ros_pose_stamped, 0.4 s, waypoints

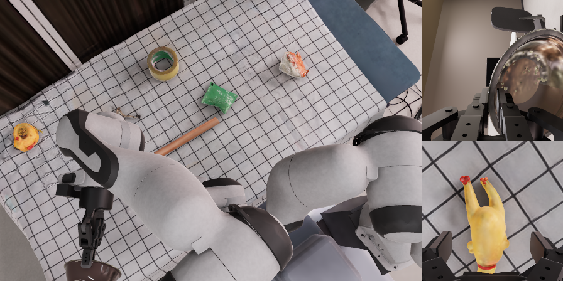R 282 262 40, -1 -3 -100, -50 -86 3, 75. L 281 520 337, -87 50 0, -1 0 -100, 8. Camera 227 242 1184, 20 -10 -97, -44 -90 0
right_pose: {position: {x: 0.2822, y: 0.2624, z: 0.0396}, orientation: {x: 0.965, y: -0.260, z: 0.001, w: 0.015}}
right_gripper: {position: 0.0750}
left_pose: {position: {x: 0.2812, y: 0.5196, z: 0.3369}, orientation: {x: -0.612, y: -0.351, z: 0.355, w: 0.613}}
left_gripper: {position: 0.0084}

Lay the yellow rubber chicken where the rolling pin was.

right_pose: {position: {x: 0.2842, y: 0.2688, z: 0.0247}, orientation: {x: 0.965, y: -0.261, z: 0.000, w: 0.003}}
right_gripper: {position: 0.0754}
left_pose: {position: {x: 0.2811, y: 0.5196, z: 0.3368}, orientation: {x: -0.612, y: -0.351, z: 0.355, w: 0.614}}
left_gripper: {position: 0.0002}
